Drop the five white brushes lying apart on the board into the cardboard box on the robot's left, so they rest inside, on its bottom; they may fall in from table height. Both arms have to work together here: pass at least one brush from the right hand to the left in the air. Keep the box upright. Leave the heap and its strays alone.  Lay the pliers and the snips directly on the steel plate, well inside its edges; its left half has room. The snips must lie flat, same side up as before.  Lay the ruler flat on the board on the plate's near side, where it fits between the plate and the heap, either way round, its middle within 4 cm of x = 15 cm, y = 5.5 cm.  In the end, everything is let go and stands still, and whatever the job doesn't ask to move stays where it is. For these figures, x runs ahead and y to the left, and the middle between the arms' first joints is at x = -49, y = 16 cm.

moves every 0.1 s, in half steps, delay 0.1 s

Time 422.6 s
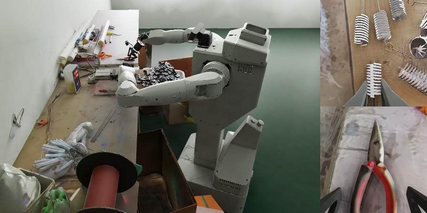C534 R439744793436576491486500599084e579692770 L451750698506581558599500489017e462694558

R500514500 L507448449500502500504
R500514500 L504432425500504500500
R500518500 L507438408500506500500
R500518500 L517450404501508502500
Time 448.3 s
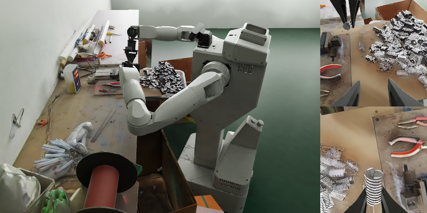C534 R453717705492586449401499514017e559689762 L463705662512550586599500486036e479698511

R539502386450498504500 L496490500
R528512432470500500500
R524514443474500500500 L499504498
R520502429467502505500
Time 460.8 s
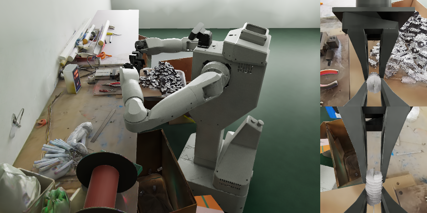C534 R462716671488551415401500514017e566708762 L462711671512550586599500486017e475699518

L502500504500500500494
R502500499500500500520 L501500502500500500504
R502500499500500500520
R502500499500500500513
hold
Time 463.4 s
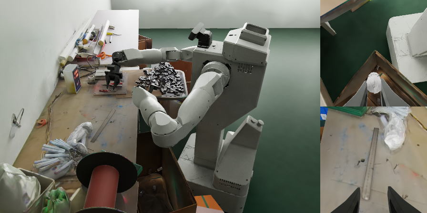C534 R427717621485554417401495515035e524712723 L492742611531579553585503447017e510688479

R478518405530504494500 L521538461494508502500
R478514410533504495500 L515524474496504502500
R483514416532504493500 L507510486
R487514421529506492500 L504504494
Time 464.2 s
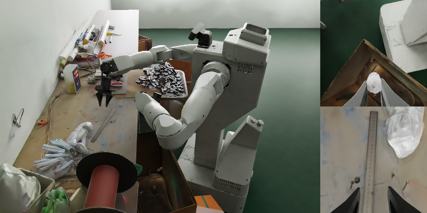C534 R420728590489583446402500521036e506697692 L496750603531582548582502443017e515688476

R492512438524504496500
R494510438523504497500
R495506450516502498500e490454428
R496504465512500497500e493460447
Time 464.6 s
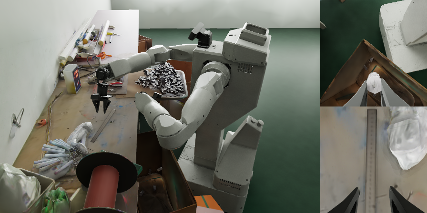C534 R419731580491591460403501524040e503690677 L496750603532582548582502443017e515688476

R493494488506500500500
R488490503
R494498507
R496500506
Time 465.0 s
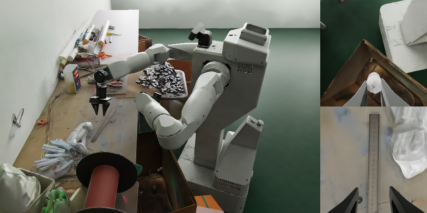C534 R419731576492593463403501524040e502686671 L496750603532582548582502443017e515688476

R498500505
R500500504
hold
hold
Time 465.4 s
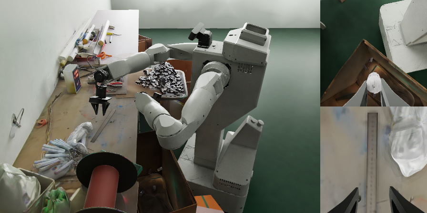C534 R418731577491593463403501524040e502686671 L496750603532582548582502443017e515688476

hold
hold
R503516501 L500500500500500500521
R505534507 L500500500500500500521
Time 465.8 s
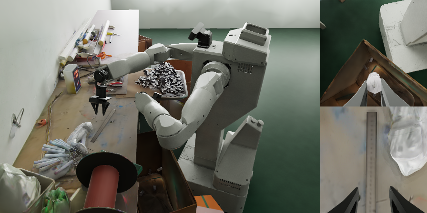C534 R418731577491593463403501524040e502686672 L496750603532582548582502443020e515688476

R509558511500502500500 L500500500500500500514
R512578519
R511576517
R507562512
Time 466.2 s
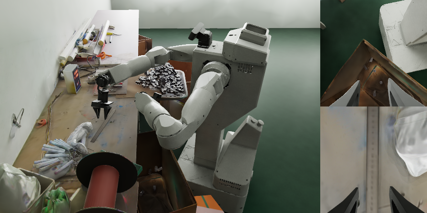C534 R420742579491593463403500525040e503692674 L496750603532582548582502443036e515688476

R504540505
R502526499
R501518497
R499518498
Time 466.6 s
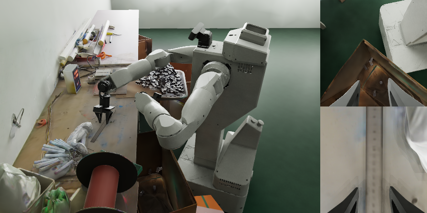C534 R421750581491593463403501525040e504697676 L496750603532582548582502443036e515688476

R501518497e500498500
R501518497e500498500
R501512497
R503516497
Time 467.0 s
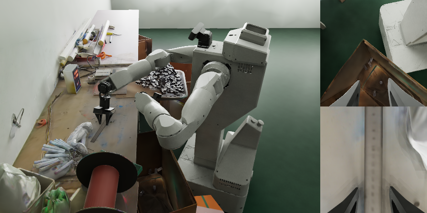C534 R420752581491593463403501525040e504697676 L496750603532582548582502443036e515688476

R503520497
R503524497
R503524497500502500472
R503522497501502502472
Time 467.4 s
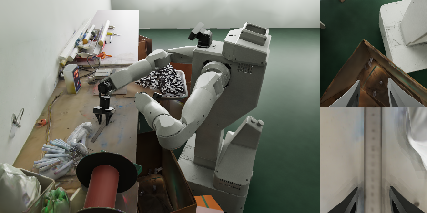C534 R421752581492592462403502525034e504697676 L496750603532582548582502443036e515688476

R500522500503500503485
R497520503504500505490
R498518505503502503490
R500518506503502501490
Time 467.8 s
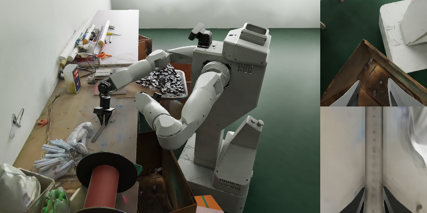C534 R421752580492592462403502525023e504697676 L496750603532582548582502443036e515688476

R502518504
R502518504
R502498504
R502480506
R504450524503498501490
R503422540
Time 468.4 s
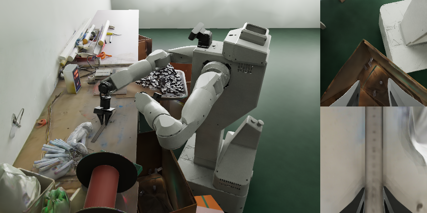C534 R422751580492593463403501525023e504696677 L496750603532582548582502443036e515688476

R506422571501496502490
R509438594499494503490
R512458608500494500490
R515468609500496500490
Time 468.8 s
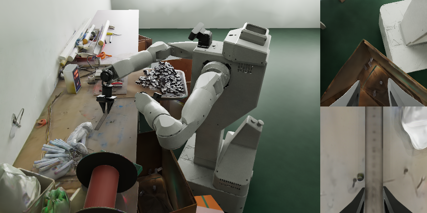C534 R425737593493593463402500521023e504688690 L496750603532582548582502443036e515688476

R517470603501494502490
R522468599500492500490
R520470604501494502490
R519474609501494502490
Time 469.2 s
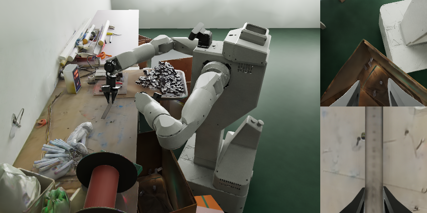C534 R429733612495593463401501516023e509683708 L496750603532582548582502443036e515688476

R520482617500492500490
R521488619500492500490
R523492623501494502490
R526496626501494502490e557512585
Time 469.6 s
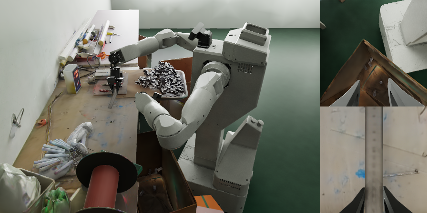C534 R434730634497593462400501509023e518680724 L496750603532582548582502443036e515688476

R526498630500492500490e560522581
R528502629497492499490
R532512634499494498490
R532508634500494500490
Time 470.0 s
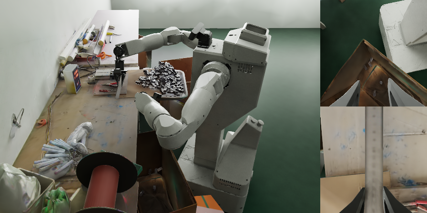C534 R439730658500593462400501502023e529681739 L496750603532582548582502443036e515688476

R529506633500494500490e568524565
R529508633498496501490e568530559
R527516623
R532530619
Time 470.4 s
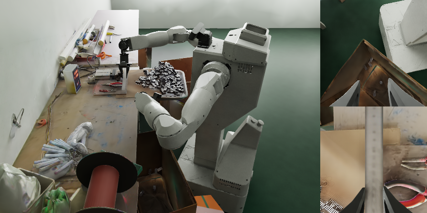C534 R444730684500593462400499497023e541684751 L496750603532582548582502443036e515688476

R525522591
R515512567
R508504540
R507502521
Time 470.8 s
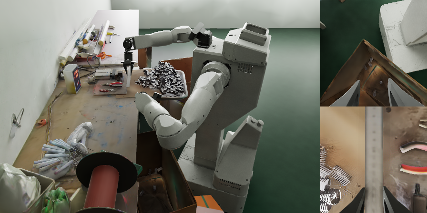C534 R449735701501592462400501499023e550686758 L496750603532582548582502443036e515688476

R504502509
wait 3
R501514497
R501526497
R503544497
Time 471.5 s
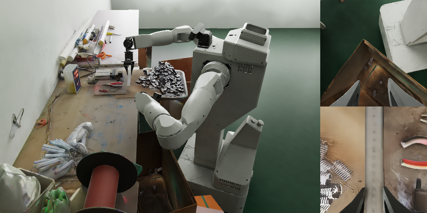C534 R450735702501592462400500498023e552686758 L496750603532582548582502443036e515688476

R504560498
R504558498
R504548498
R501530497
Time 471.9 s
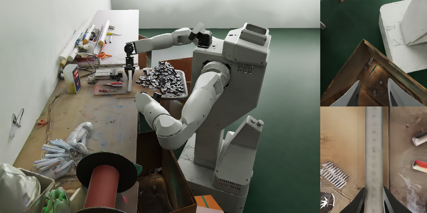C534 R451746702502592462400501498023e552690758 L496750603532582548582502443036e515688476

R497516499e498522496
R496508500e498520496
R498512496
R503520497
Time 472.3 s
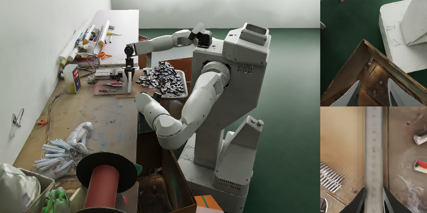C534 R450748702500592462400500498023e552693758 L496750603532582548582502443036e515688476

R501516497
R499508498503498501514
R497504499503498501509
R497502499500500500506
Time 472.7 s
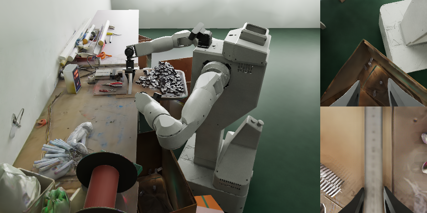C534 R450751702501593462400500498029e552694758 L496750603532582548582502443036e515688476

hold
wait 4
R500482500
R500462500
R500428500
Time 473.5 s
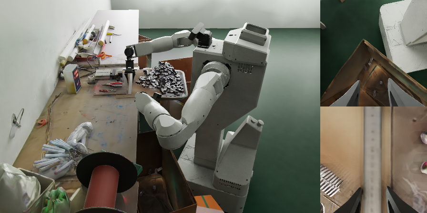C534 R451750702502593462400501497032e552694758 L496750603532582548582502443036e515688476

R496402500
R494402500
R494422502
R498454501
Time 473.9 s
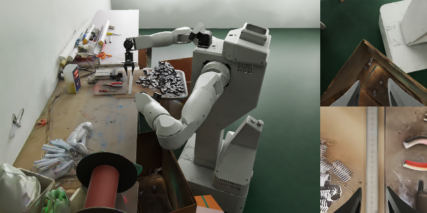C534 R450735702501593462400500497032e551688758 L496750603532582548582502443036e515688476

R502476499
R502488499
R502492499
R502494499
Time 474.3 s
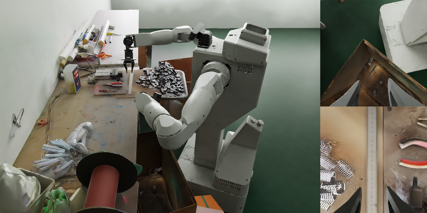C534 R450731702501593462400500498032e551686758 L496750603532582548582502443036e515688476

R502494499
R500494500
R500494500
R500494500
R500496500
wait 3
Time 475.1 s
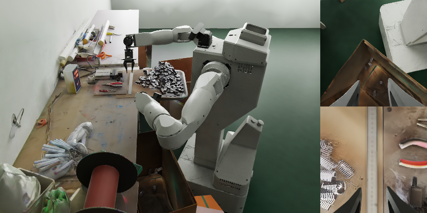C534 R450731702501593462400500498032e551686758 L496750603532582548582502443036e515688476

hold
hold
hold
hold
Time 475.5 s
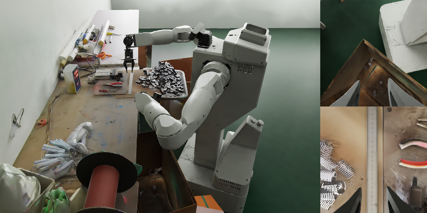C534 R450731702501593462400500498032e551686758 L496750603532582548582502443036e515688476

hold
hold
hold
hold
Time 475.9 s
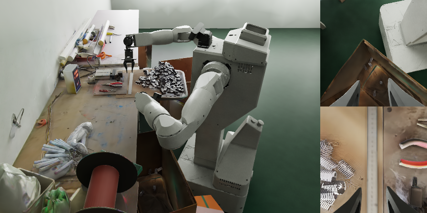C534 R450731702501593462400500498032e551686758 L496750603532582548582502443036e515688476

hold
hold
hold
hold
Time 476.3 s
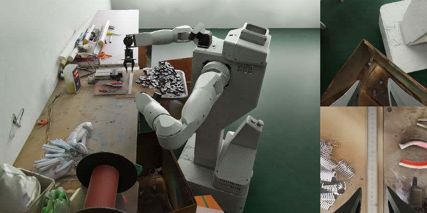C534 R450731702501593462400500498032e551686758 L496750603532582548582502443036e515688476

done
